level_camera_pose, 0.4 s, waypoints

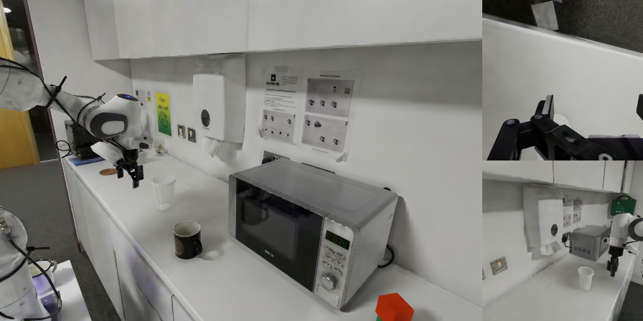R -431 412 917, -18 97 15, -82 -23 52, 87. Camera 577, 1 32 95, 100 -2 0
R392603479482597515418477552087

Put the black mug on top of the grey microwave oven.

R400603474482596521412475540087
